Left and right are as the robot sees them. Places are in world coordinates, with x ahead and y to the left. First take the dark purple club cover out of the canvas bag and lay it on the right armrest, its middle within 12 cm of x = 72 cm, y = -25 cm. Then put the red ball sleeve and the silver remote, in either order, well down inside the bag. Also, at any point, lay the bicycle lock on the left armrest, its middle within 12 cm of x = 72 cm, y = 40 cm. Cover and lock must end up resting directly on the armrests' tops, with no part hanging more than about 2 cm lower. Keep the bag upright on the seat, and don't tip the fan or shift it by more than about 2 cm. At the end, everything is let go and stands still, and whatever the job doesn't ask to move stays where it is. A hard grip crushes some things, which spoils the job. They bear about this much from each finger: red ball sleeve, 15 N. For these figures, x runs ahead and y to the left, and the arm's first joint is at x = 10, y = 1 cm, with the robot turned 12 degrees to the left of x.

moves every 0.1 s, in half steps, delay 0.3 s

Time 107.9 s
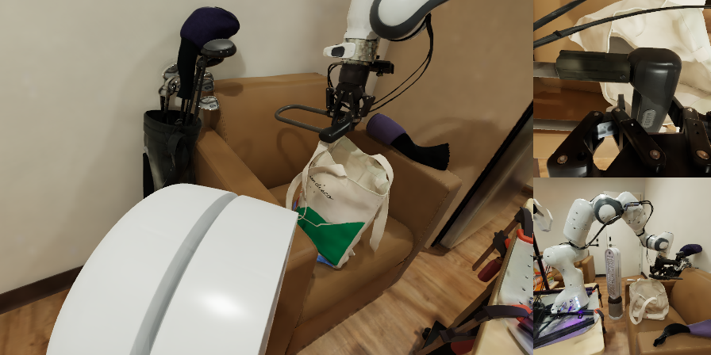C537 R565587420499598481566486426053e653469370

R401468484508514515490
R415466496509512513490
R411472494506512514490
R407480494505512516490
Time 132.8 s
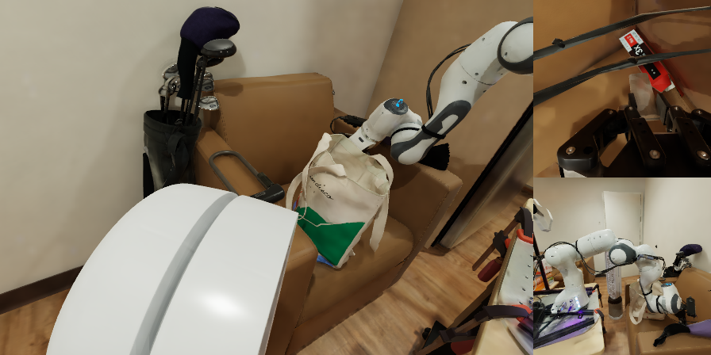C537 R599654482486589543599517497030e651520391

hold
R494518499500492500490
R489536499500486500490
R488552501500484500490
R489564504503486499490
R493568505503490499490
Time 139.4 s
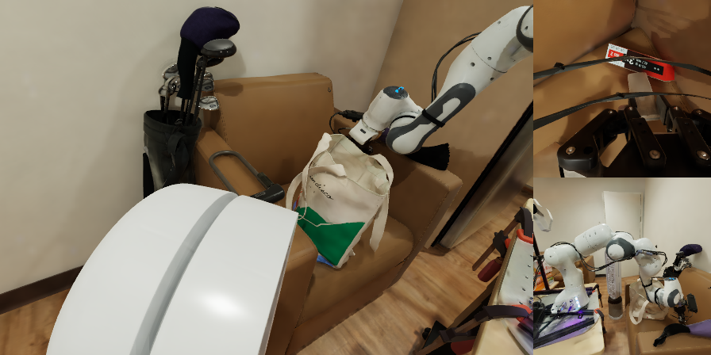C537 R599648478490593534599512499030e654512391

R499486484500506504490
R497484483500506504490
R494484486
R495486488
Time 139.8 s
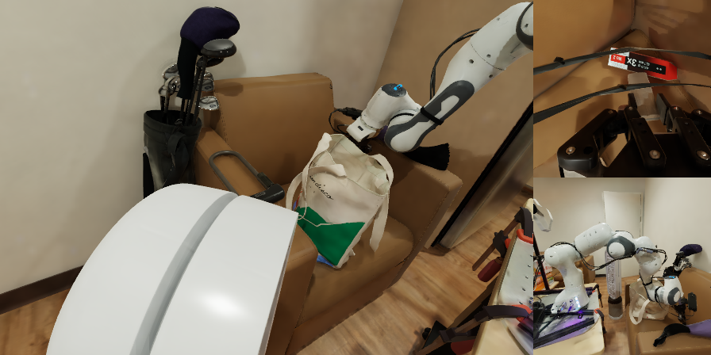C537 R598646478490593535599513493030e653510391

R496492494
R499498497
hold
R499504502
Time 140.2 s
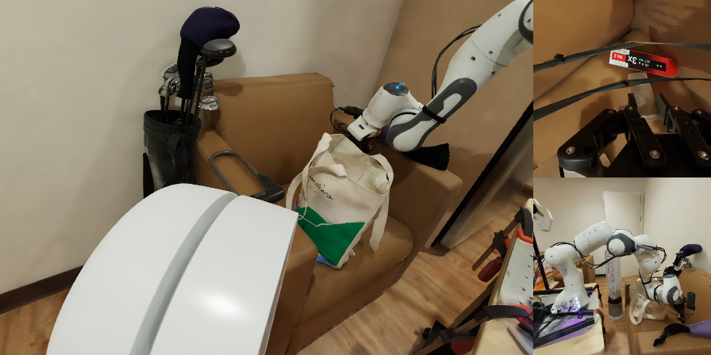C537 R598644477489593535599515491030e652508390

R499504502
R496504503
R496504503
R496504503
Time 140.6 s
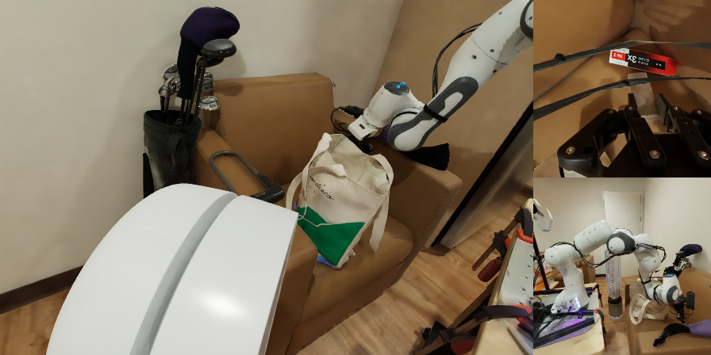C537 R598644476489593535598515491030e652507390

R496504503
R498504504
R498504504
R496504503
R498504504
R498504504
R498502504
R498502504
R497500505
R498500504
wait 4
R500500500e502502501
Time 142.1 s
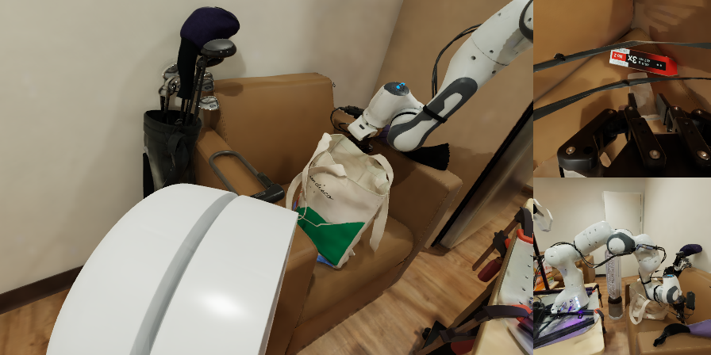C537 R598644476489593535598515491030e652507390

R499502502499504502490e502504501
R497502505498510504490e504506502
R496504507499518506490e503510504
R495506511498526508490e503514504
R496508513499532511490e503518504
R496510518499538511490e504522504
R498510521499544511490e504524504
R498512526500548513490e504528504
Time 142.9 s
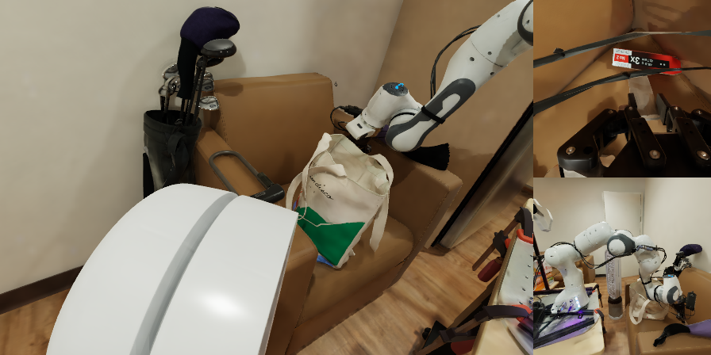C537 R596644477488593535597519483030e652509390

R499512529500552513490e504530506
R500512531501556516490e504532506
R501512534501560516490e504534504
R502512537502562519490e503534504
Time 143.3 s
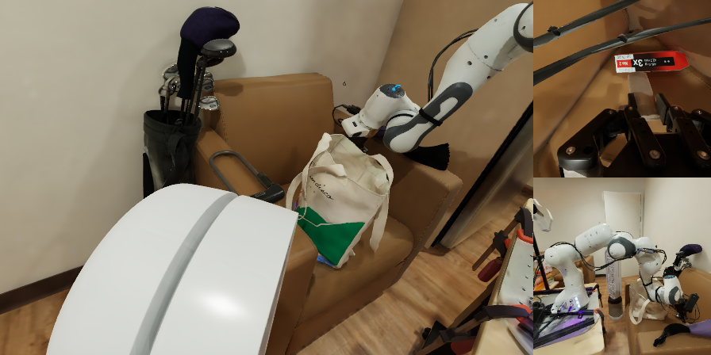C537 R594646480488592537589527464030e652512391

R504512538502562519490e503536504
R505512538504564520490e503536504
R507510539504564520490e503536504
R507510539504564520490e504536502
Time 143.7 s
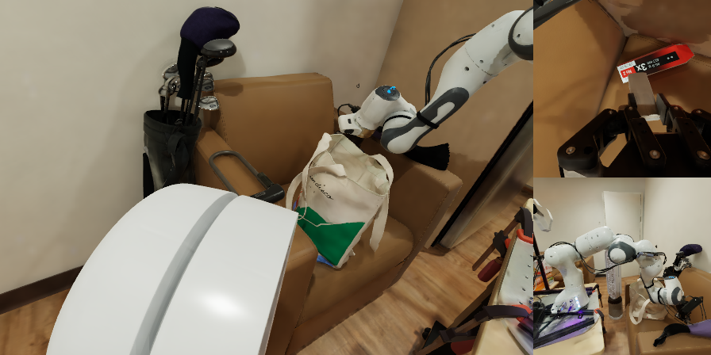C537 R593647484489591540572535440030e652516391

R509508540505562521490e504536502
R511508541505560521490e502536501
R513506540505558521490e502534501
R514506538506554519490e500532500
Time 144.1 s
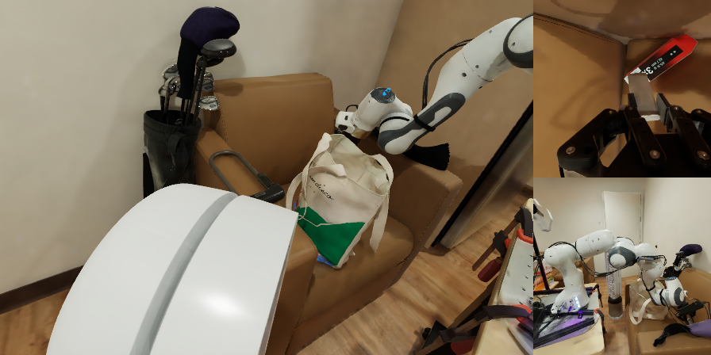C537 R593648488491589544545543422030e652521392

R513506536507550517490e500530500
R513504531506544514490e500526500
R513504529507540513490e500524500
R513502524506534510490e500520500
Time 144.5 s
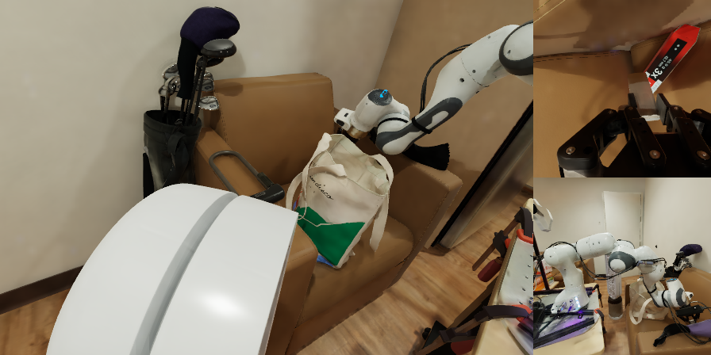C537 R593649493493588548517548414030e653525392

R513502520505528507490e498516499
R513502515504520502490e498510499
R512500513503512499490e498506499
R509500509502508496490
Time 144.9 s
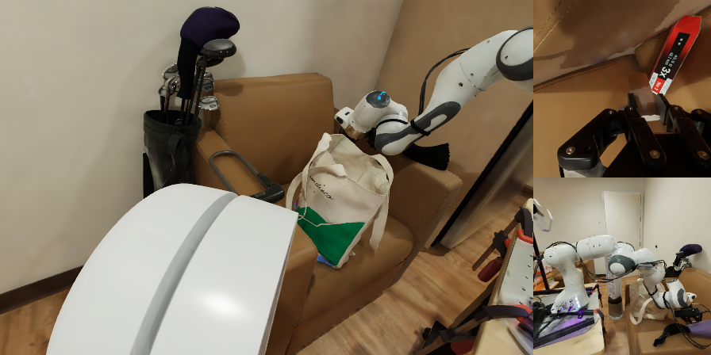C537 R594649496494586550496550414030e653528392

R508500506502506496490
R509500504503504495490
R509500504503504495490
R507500504
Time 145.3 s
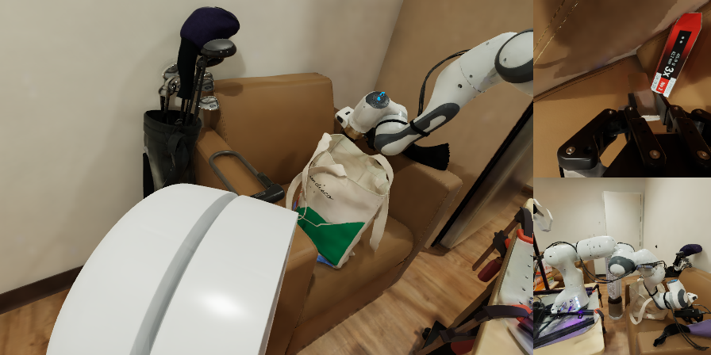C537 R594649497495586551491551414030e653529392

hold
hold
hold
hold
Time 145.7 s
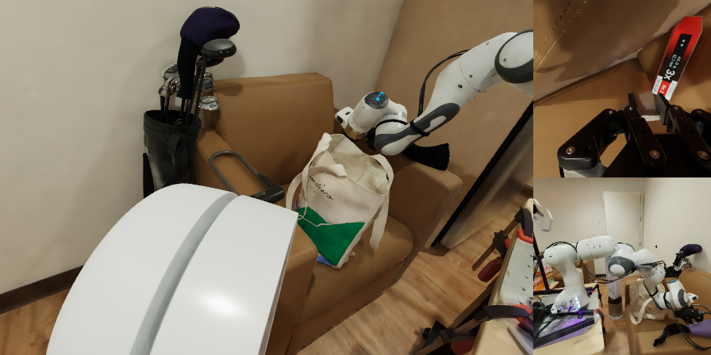C537 R595649498497585552490551415030e653529392

hold
hold
hold
hold
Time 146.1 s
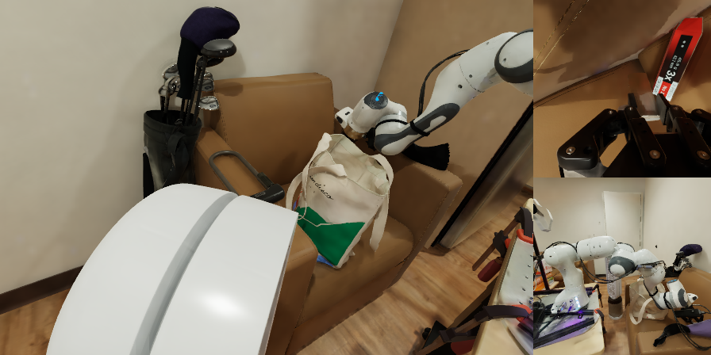C537 R595649498498585552490552415030e653529392

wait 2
R502520505502500501490
R504540511505500503490
R502560510507492499490
R498570508509484496490
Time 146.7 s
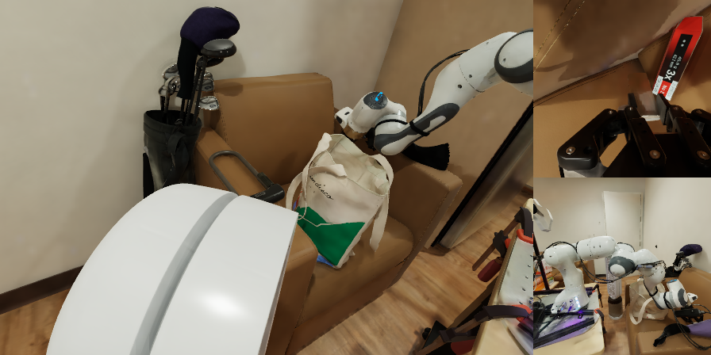C537 R595649498498585552490552415030e653530392

R490570506511474492490
R487562507510470489490
R487544509509474491490
R488534510508474493490
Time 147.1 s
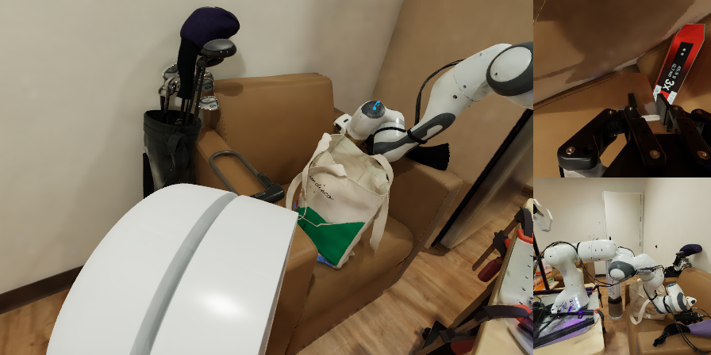C537 R597657498500584554494554416030e652536391

R488526510508476493490
R489524508508476493490
R491520504507480495490
R491520504506482496490
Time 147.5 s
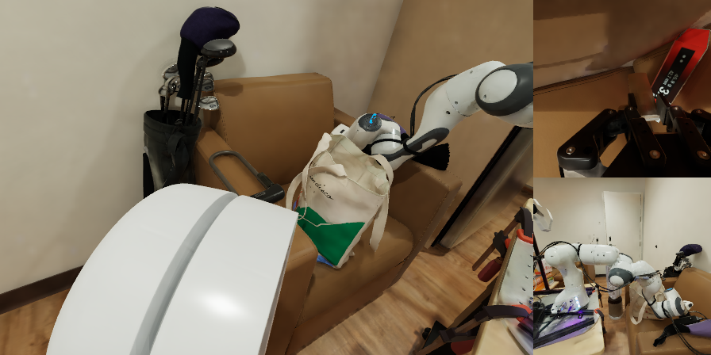C537 R597665498499582557505557418030e650545388

R492518503506482496490
R492518503506482496490
R493520501507482495490
R493516501504486497490
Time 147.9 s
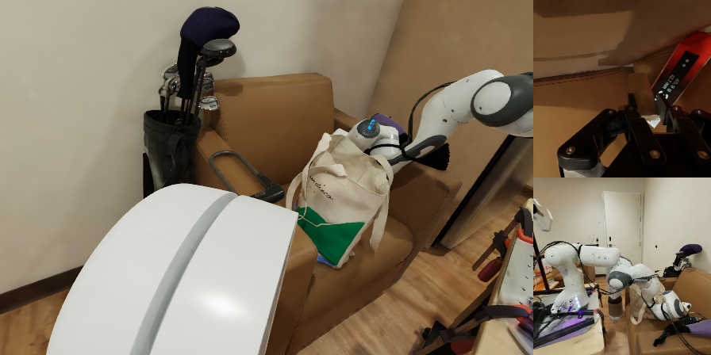C537 R597668498499581559513559420030e649550386

R491510500503488499490
R492504503502490501490
R494500504501490503490
R495500502501492503490
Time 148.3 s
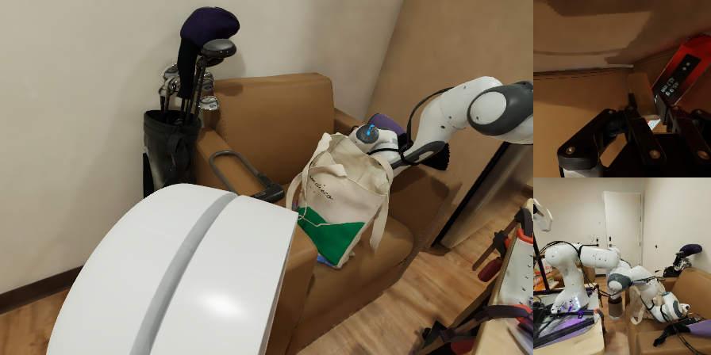C537 R596670498500579561518560422030e648554385

R496502500499492502490
R496502498499494502490
hold
hold
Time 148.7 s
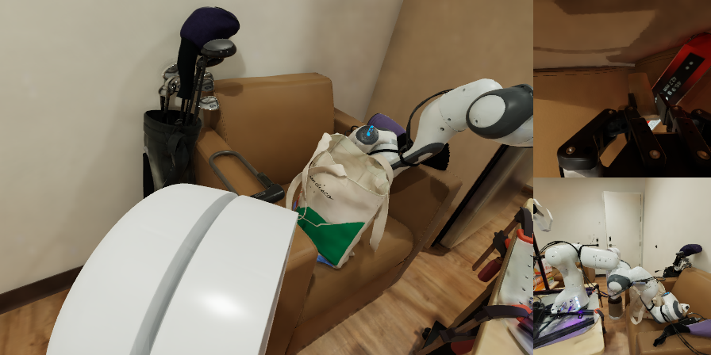C537 R596670499499578562520561423030e648555384

hold
hold
hold
hold
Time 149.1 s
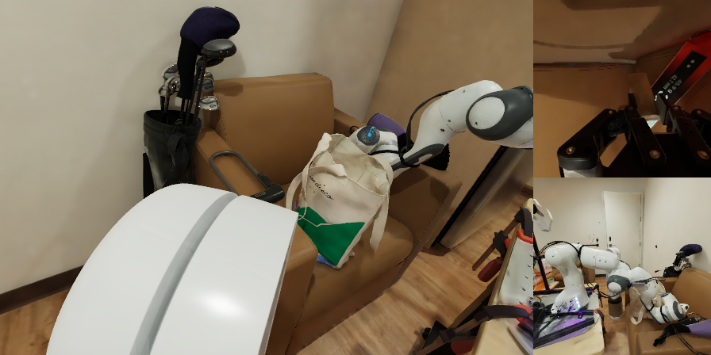C537 R595670498497578562522561424030e648556384

hold
hold
R498504490496504504490
R497504483491508509490
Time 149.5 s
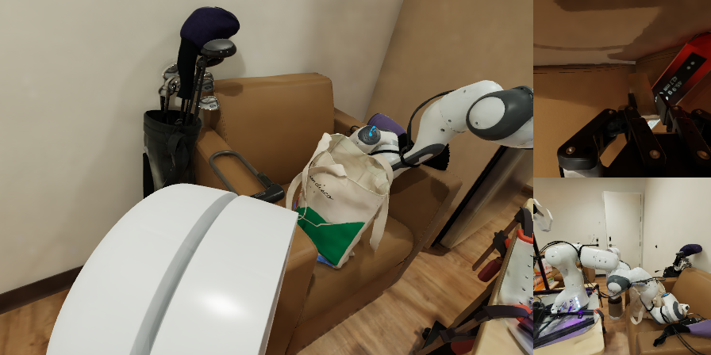C537 R596670499497578562521561424030e649556384

R498504477487514512490
R499500470487516513490
R499496466487520513490
R501488462486522515490
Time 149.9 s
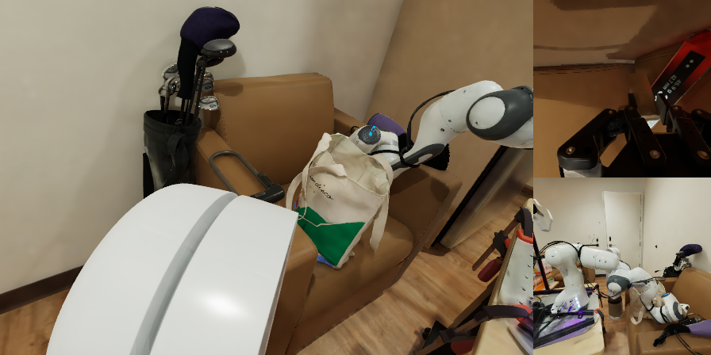C537 R595671498496579561519560423030e649556384

R502486456484520514490
R503488450482518513490
R504488446482510509490
R503490441482504504490
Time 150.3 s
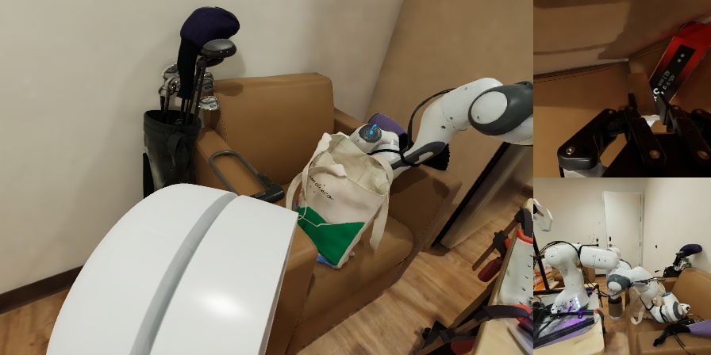C537 R595671496495581558509558419030e649553385

R504490435483496498490e498418521
R504492430486490493490e495416520
R507494428486486488490
R513496426487482487490
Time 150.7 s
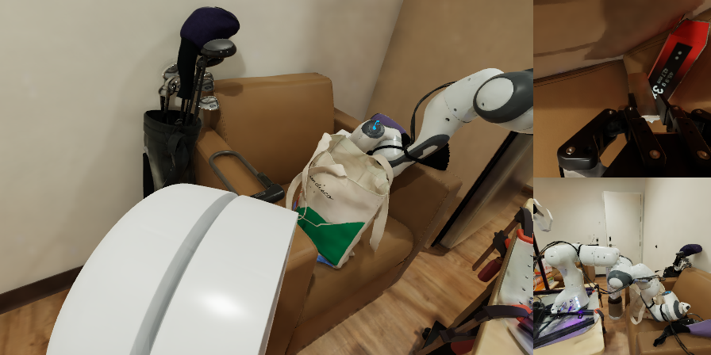C537 R595669493493583555504555417030e650547388

R517496426487484487490
R523498427486488488490
R521500436487492491490
R524500438488496492490
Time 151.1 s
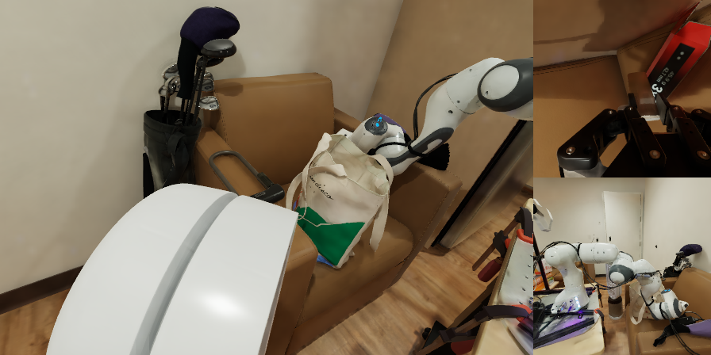C537 R595667489492585552510552415030e650541389

R525502441487498494490
R525502441487498494490
R525502441487498494490
R525502441487498494490
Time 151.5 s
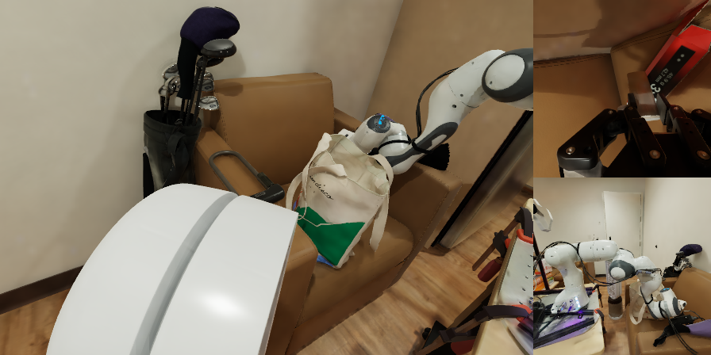C537 R596666485492587549515550414030e651536390

R525502441487498494490
R524504447487500494490
R522504451489500495490
R518506455491500496490
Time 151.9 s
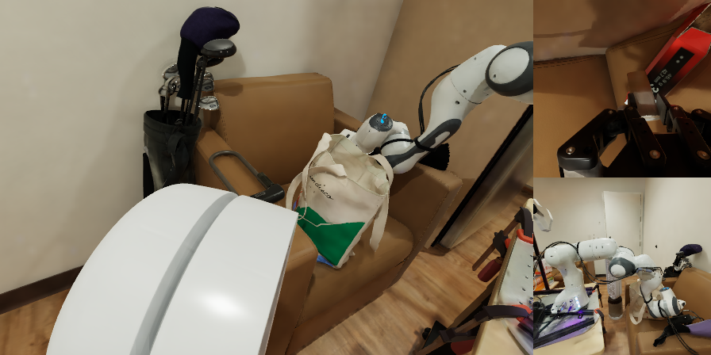C537 R597665483493588547516548413030e651533391

R514506458491500496490
R513506460491500496490
R513506460493500496490
R512506463493500496490
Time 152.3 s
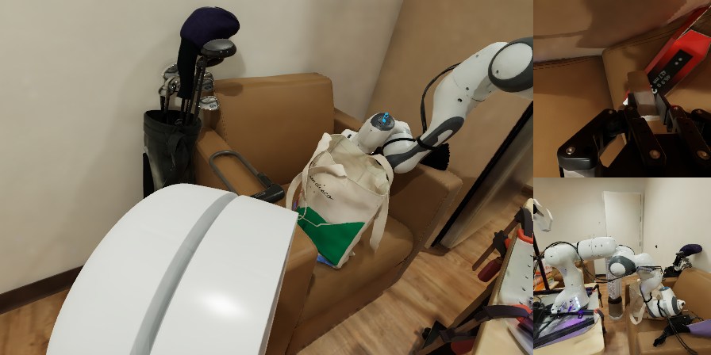C537 R598665481493589546516546413030e652531391

R510508467493500496490
R509510473495502497490
R506512479
R504512482
